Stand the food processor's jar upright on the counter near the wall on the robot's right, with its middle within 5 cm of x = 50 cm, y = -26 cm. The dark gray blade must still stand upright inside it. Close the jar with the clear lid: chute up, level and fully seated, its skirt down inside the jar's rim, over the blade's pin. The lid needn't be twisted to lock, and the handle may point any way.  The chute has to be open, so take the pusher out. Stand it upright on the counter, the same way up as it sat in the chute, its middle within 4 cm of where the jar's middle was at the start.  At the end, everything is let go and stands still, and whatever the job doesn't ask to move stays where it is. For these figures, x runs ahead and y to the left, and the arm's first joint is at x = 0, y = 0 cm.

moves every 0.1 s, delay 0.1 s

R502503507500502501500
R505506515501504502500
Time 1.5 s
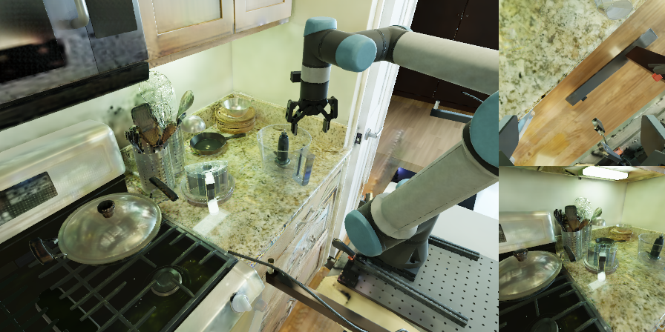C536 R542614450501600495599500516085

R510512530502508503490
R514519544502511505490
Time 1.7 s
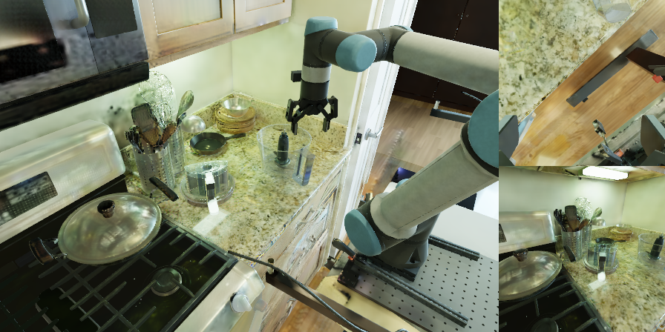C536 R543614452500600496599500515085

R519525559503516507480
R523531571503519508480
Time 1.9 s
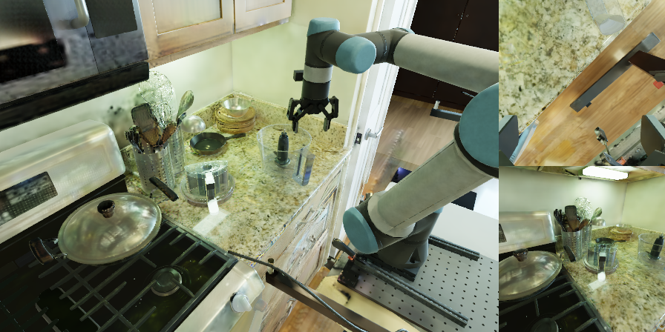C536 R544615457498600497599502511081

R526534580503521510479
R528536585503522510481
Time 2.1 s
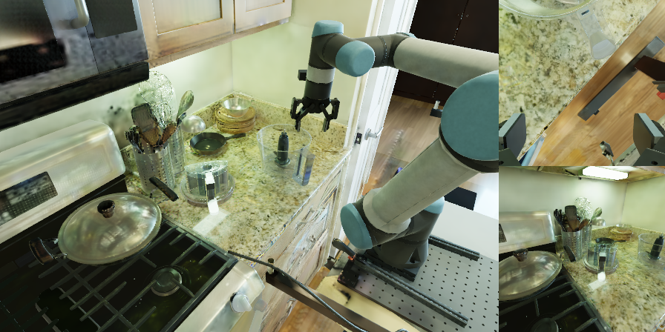C536 R546619465495600499600505503071

R529539585502522511480
R528542585502522511482
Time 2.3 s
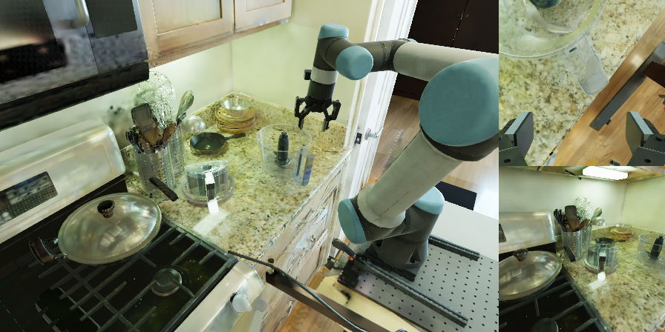C536 R550623475491600501599510494062

R523546575501520510485
R519548565500517509486
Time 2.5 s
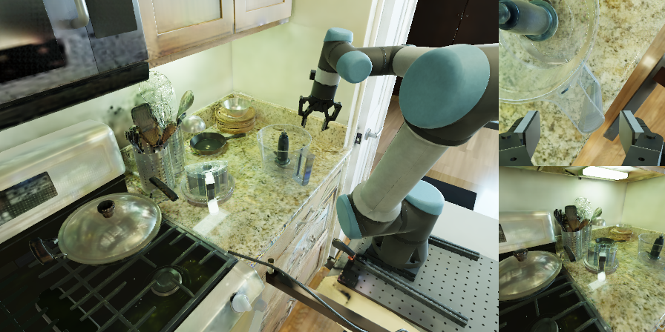C536 R554628488485599504597515484049

R512544546500513506493
R506540531500509504495
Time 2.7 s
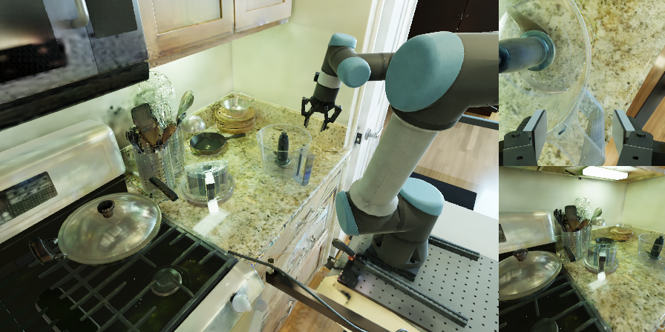C536 R555632494483598505596518478046

R503529517499505503500
R501520508499503501500
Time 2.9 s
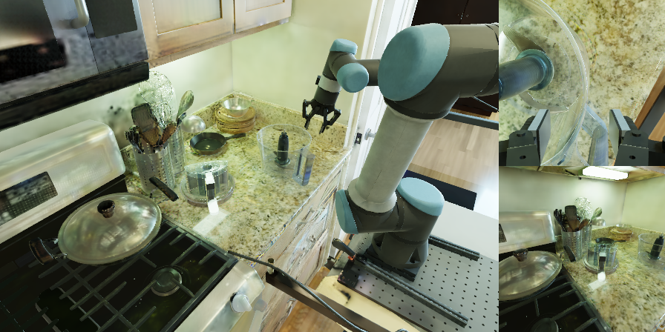C536 R556637499481598506595520475042

R501512503
R501507501
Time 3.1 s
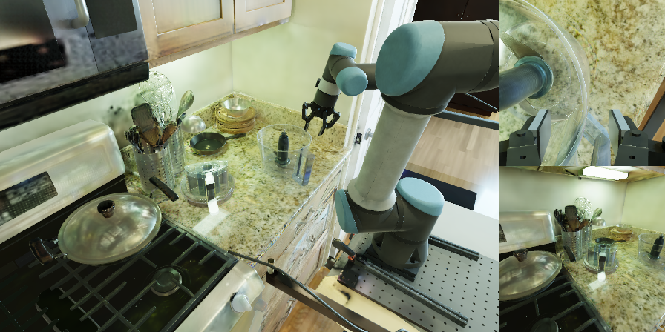C536 R556640500480598506594521473042

R501505499
R501504499
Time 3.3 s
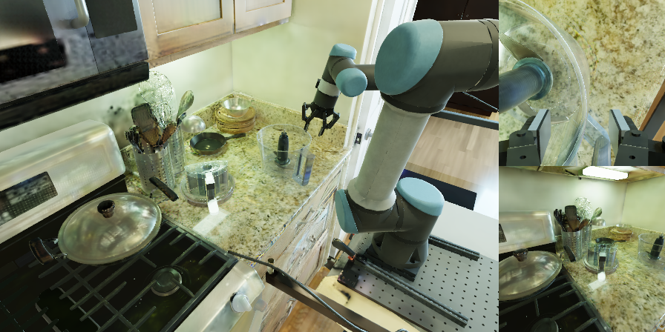C536 R556640500480598506594521473042

R501503499
R500502499
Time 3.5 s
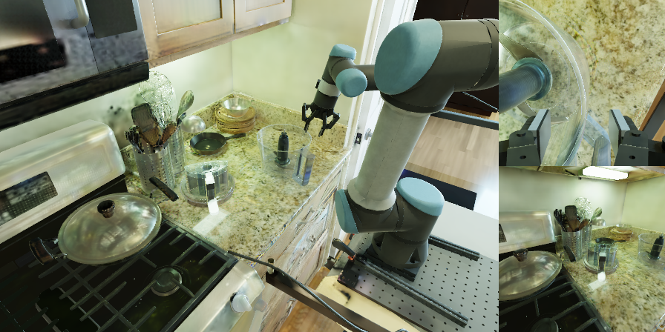C536 R556641500480598506594520473042

hold
hold
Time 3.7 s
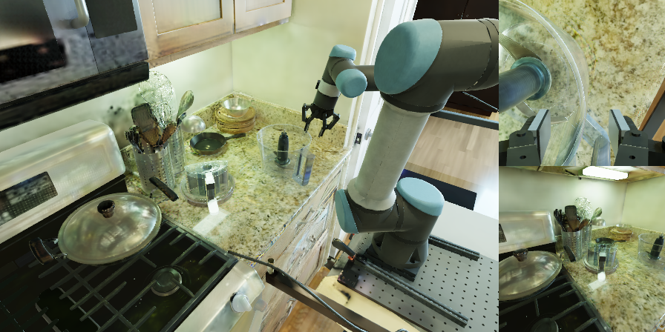C536 R556641500480598505594520472042

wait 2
R500508499
R499517499
R497528499
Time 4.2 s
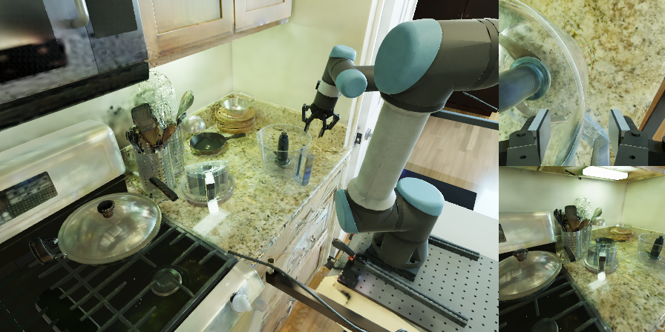C536 R556642500480598505594520472042

R495537500
R493541501
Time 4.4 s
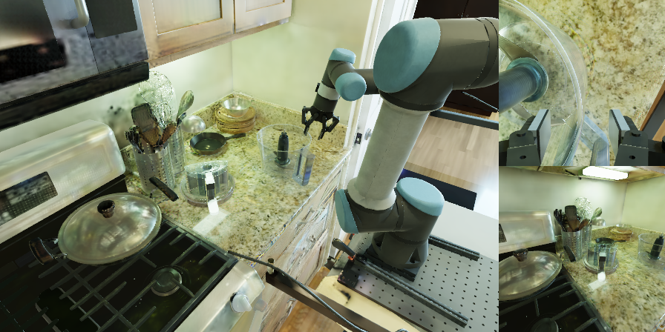C536 R556645500480598505594520472042

R492542501
R492537501
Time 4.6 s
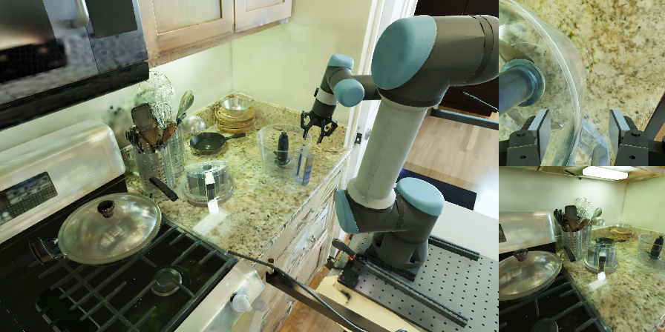C536 R556649500481598505594520472042

R493532501
R495522501
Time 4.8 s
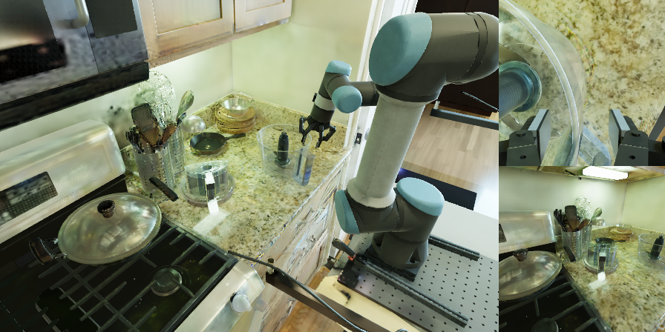C536 R555654500481598505594520472042

R496514500
R497508500
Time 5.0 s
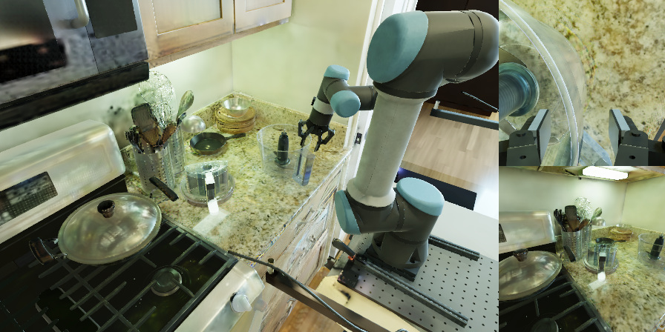C536 R554658500481598505594520472042

R498504500
R499502500
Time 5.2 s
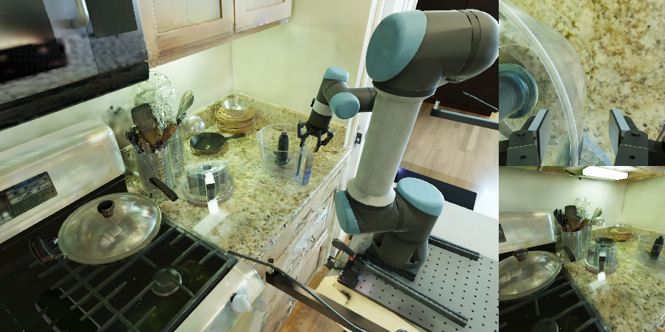C536 R554658500481598505594520472042

hold
hold
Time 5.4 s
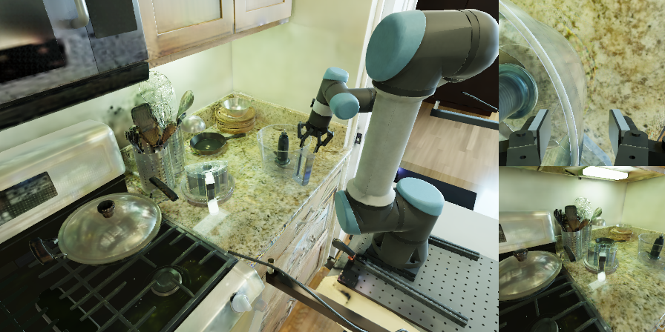C536 R554659500481598505594520472042

hold
hold
R500500500500500500460
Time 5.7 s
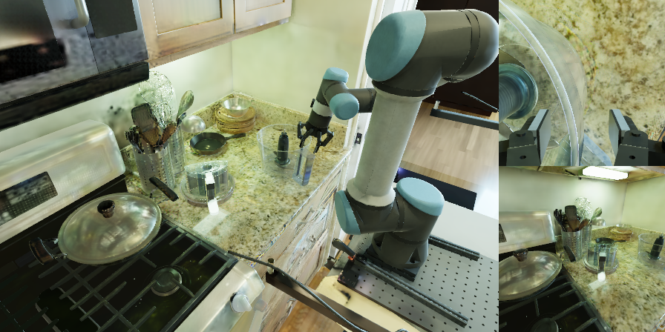C536 R554659500480598505594520472042

R500500500500500500460
R500500500500500500460
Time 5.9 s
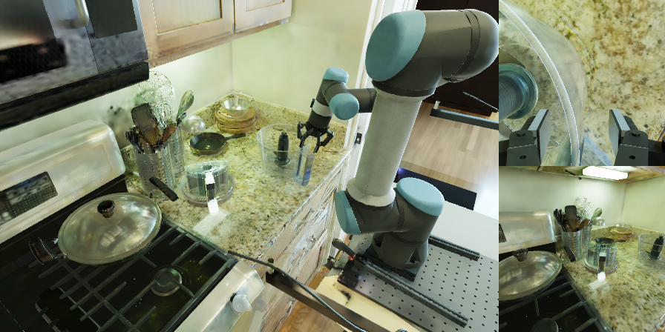C536 R554659500480598505594520472042

hold
R500500500500500500470
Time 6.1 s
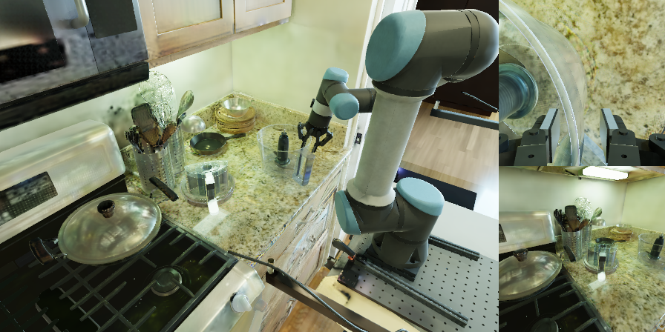C536 R554659500480598505594520472016

R500500500500500500485
R500500500500500501493
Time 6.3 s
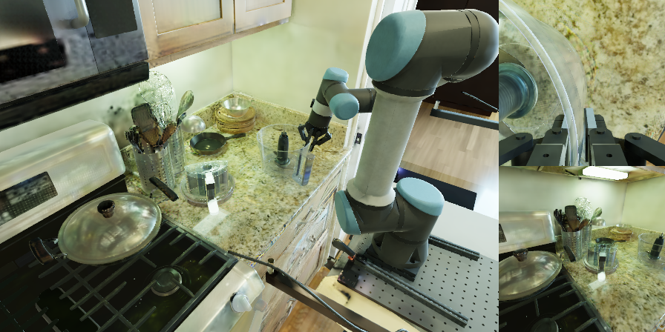C536 R554659500481598505594520472007

R500500500500500501493
R500492500501500501493
R500483500501500502493
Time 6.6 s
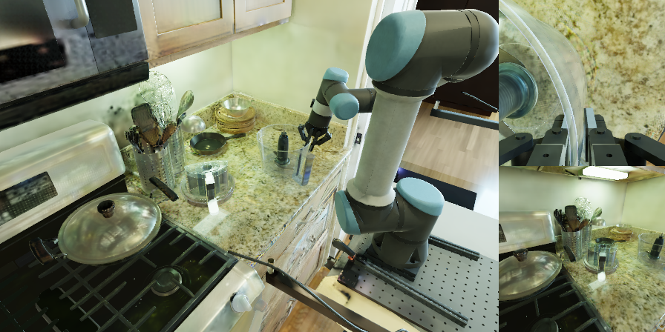C536 R554659500480598505594520473007

R500477500
R500471501501500503493
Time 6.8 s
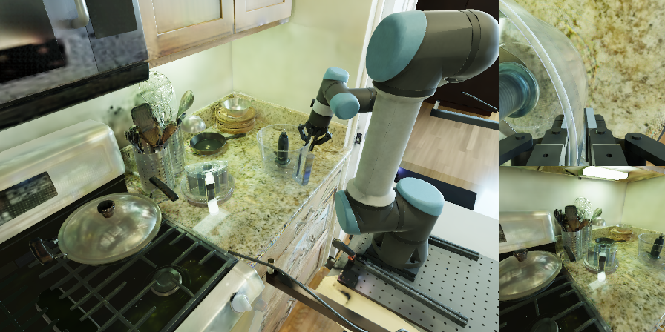C536 R554658500480598505594521473007

R500476502
R500481502
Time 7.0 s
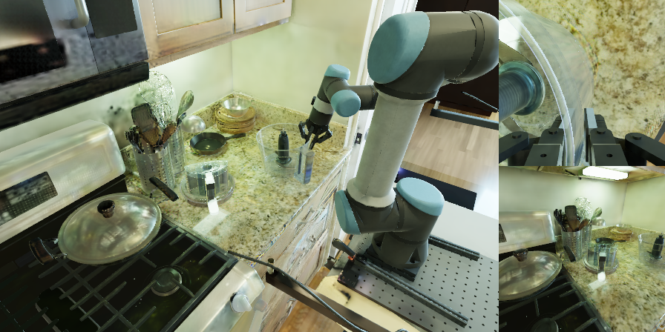C536 R554655500479598505594522473008

R500487503
R500491503
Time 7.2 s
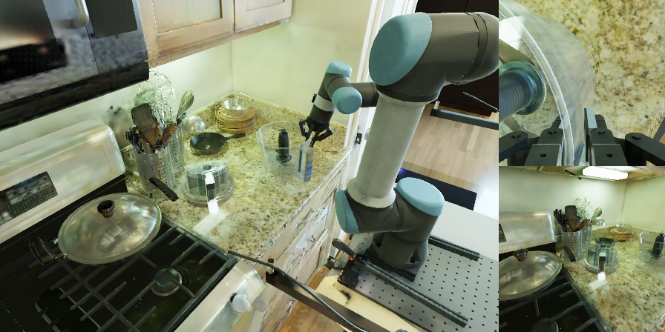C536 R554653500478597505594523473008

R500493503
R500494503
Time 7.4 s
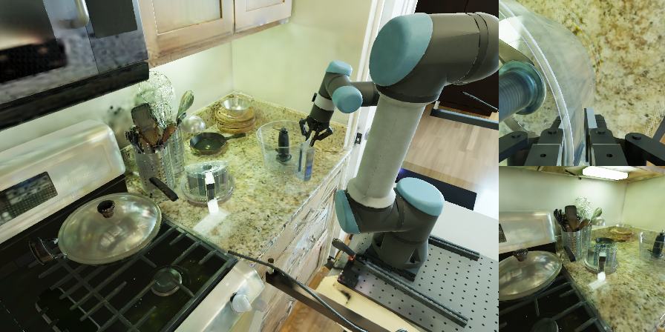C536 R554653500478597505594523473008

R500495503
R500496502
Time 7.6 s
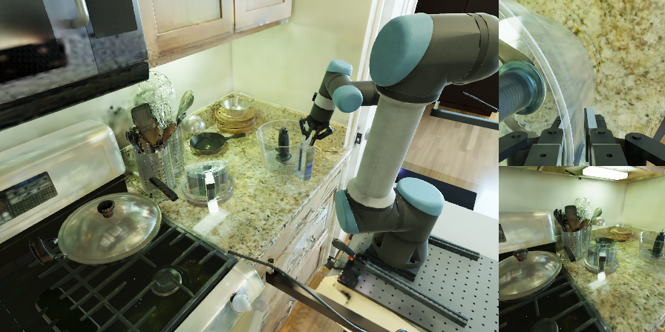C536 R554652500478597506593523473008

R500498501
hold
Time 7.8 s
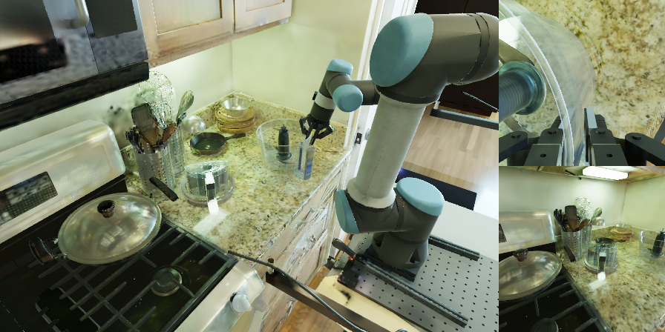C536 R554651500477597506593523473008

hold
hold
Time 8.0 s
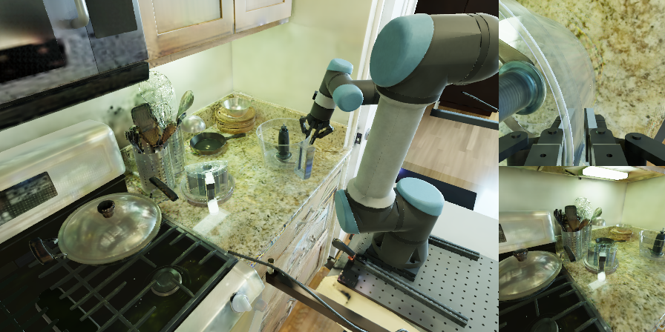C536 R554651500477597506593524473008

hold
R506501507500502500493
R511501515500504500493
R523501530500509499493
R532501543500513499493
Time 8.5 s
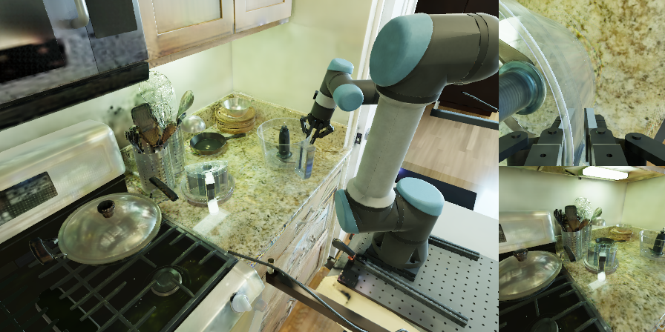C536 R555651502477597507593524471008

R541501555500516499493
R547501562500518500493
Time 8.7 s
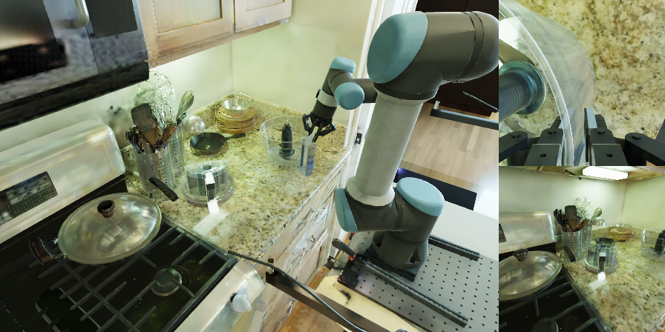C536 R559651508478597508591523466008

R546505561500518500493
R544508558500517500493
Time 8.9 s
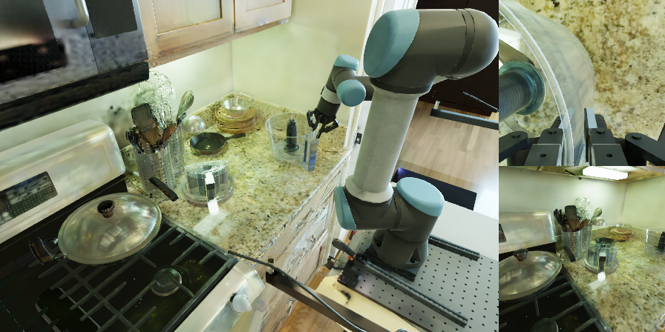C536 R565651515479597510588523459008

R533516543500513499493
R523522529499508499493
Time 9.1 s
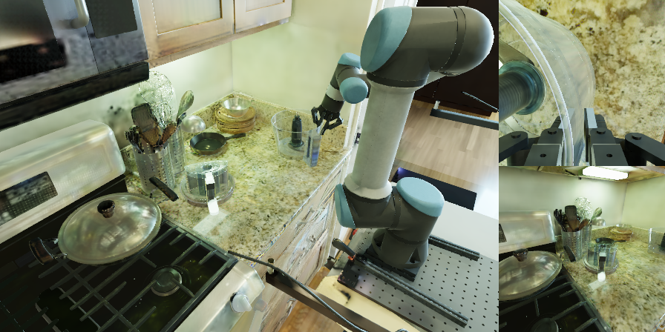C536 R568652520479597511586523455008

R514524517499505498493
R507523509499502498493
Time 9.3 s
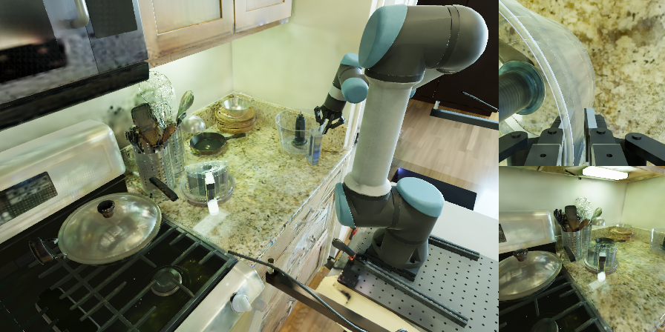C536 R572654524480597512584523451008

R504517504
R502512502
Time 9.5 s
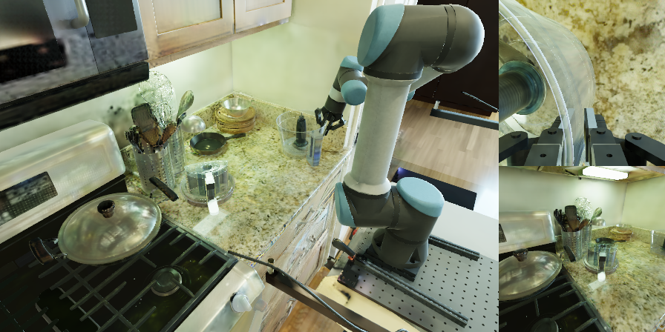C536 R573657526481598512584522450008

R501509500499500499527
R501507499499500499527
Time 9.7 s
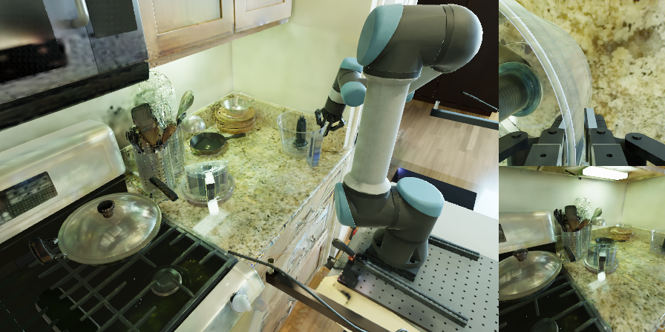C536 R573657526481598512584522450008

R500506498499500499527
R500505498499500500527
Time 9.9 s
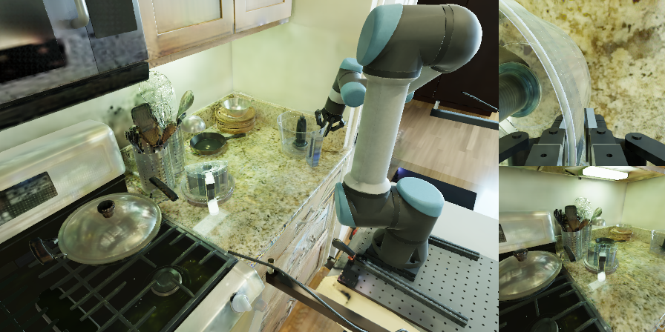C536 R573658526482598512584522450012

R499504498499500500518
R499503498
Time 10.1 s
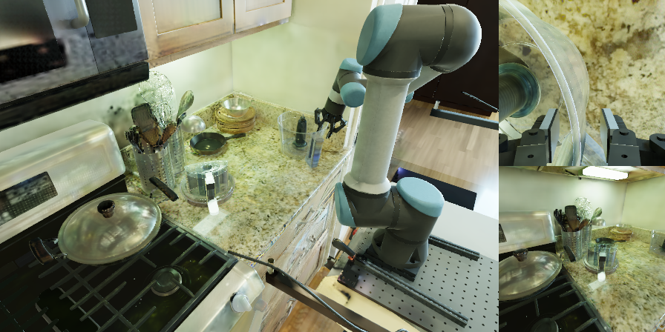C536 R573658526482598512584521450033

R499502498
hold
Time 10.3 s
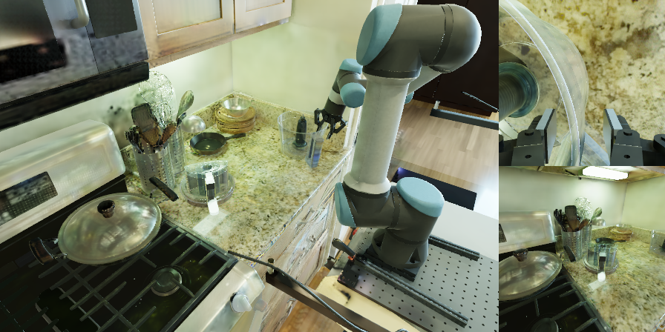C536 R573659526482598511584521450034

hold
hold
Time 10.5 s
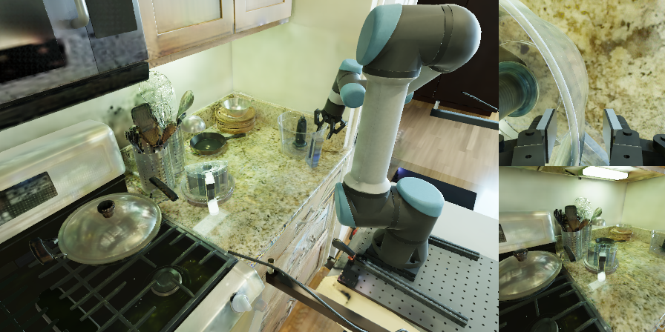C536 R573659526482598511584521450034

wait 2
R502491499
R504482498
R508463496
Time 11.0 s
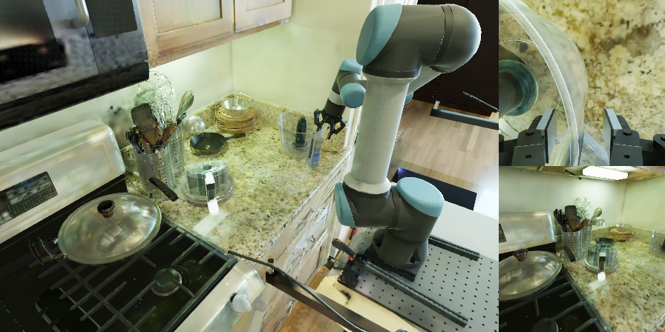C536 R573659525482598510584521450034

R511446495
R498438484501497499500
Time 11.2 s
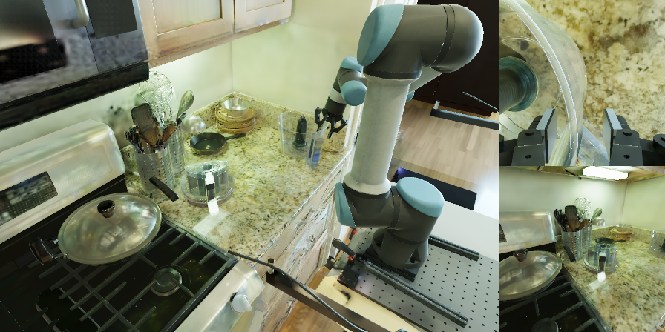C536 R574656525482598510584521450034

R483435474501495498500
R461449462501491496500
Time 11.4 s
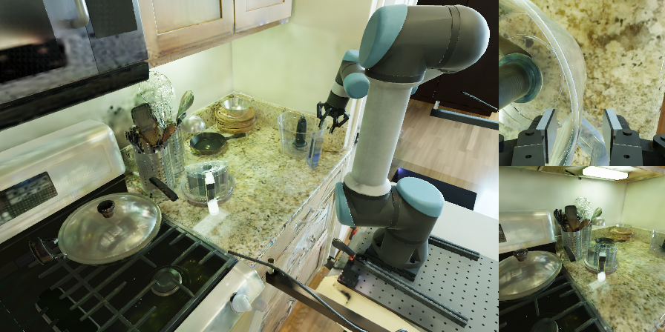C536 R574647523482598510584521450034

R442464453501488495500
R429478447501485495500
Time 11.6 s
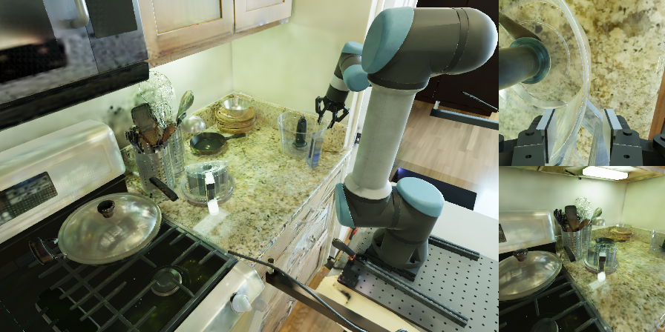C536 R570642519483598509586520453034

R421487444501484495500
R418493442501483495500
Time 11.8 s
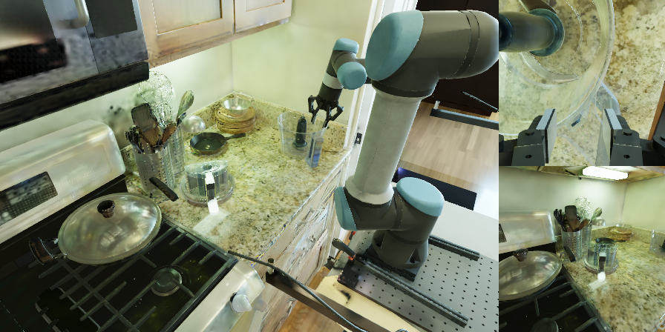C536 R562639513484598509589518458034

R416496441501483495500
R415497440501483495500
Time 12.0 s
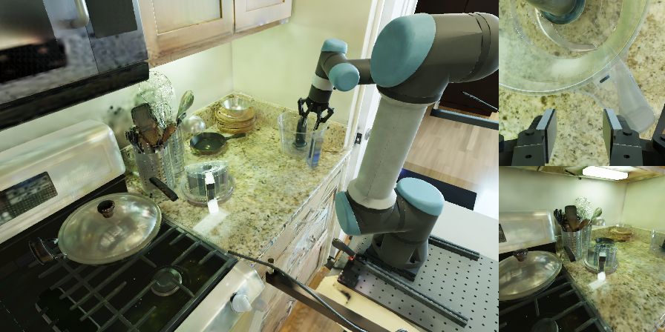C536 R552638506486599508592516464034

R415498439500483495500
R415498439500483495504
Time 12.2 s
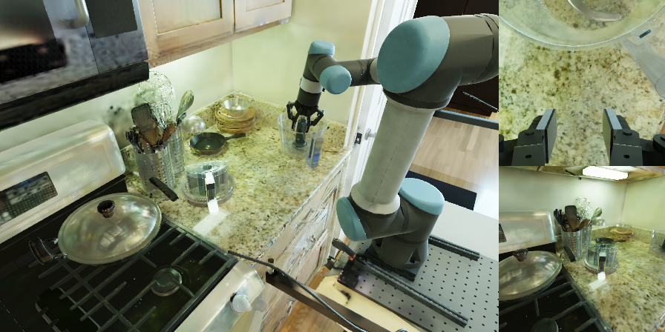C536 R539638498488599507595514473034

R414497440500483495500
R414497440500483495505
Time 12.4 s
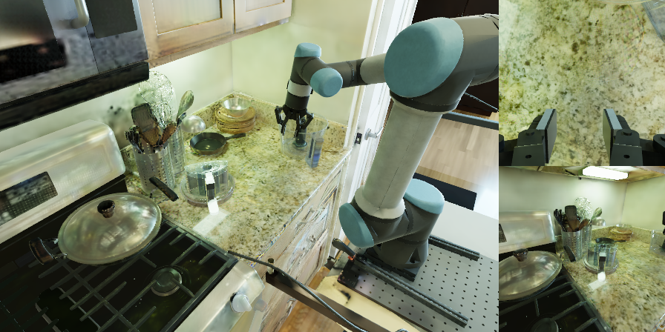C536 R531638492489599506597512478034

R414497441500483495505
R414498440500483495500
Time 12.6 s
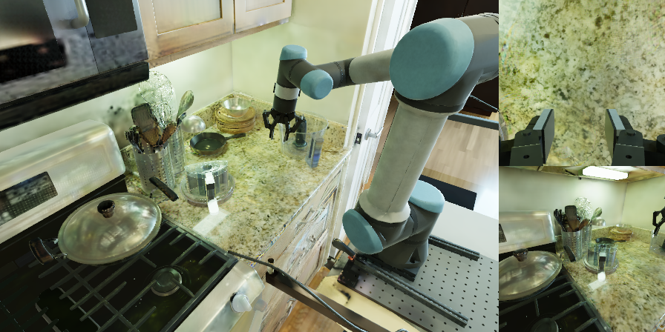C536 R521638485491599505598510485038

R414498440499483495500
R413498440499483495500
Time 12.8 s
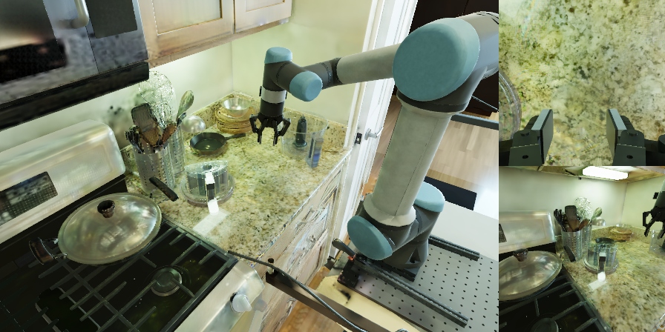C536 R511638478493600504599508492039

R413498440499483495500
R413498441499483496500
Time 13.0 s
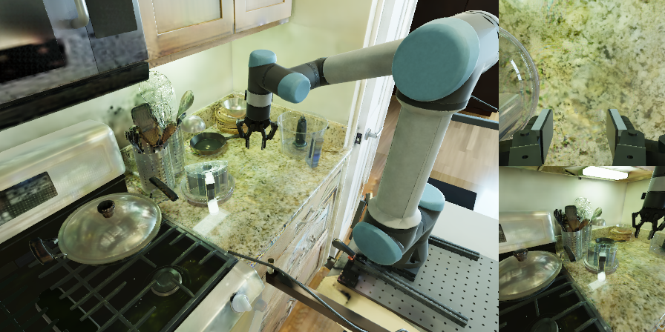C536 R498638469495600503600505501039

R413498441499483496500
R420498445499484496500
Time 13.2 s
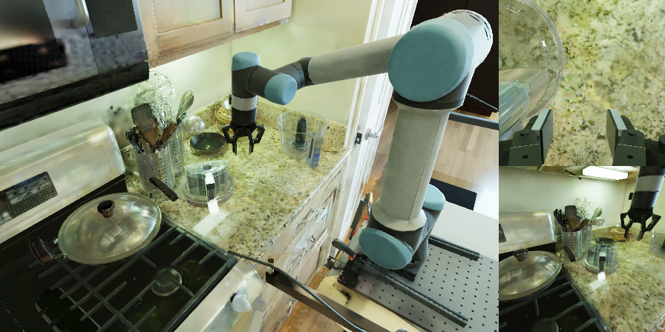C536 R490638464496600502600504506039

R426498449499486496500
R440499459499488497500
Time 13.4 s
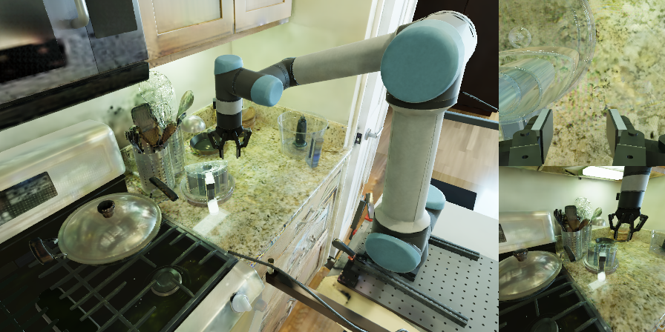C536 R480638457498600501599502513039

R452499468499491498500
R468499479499494499500
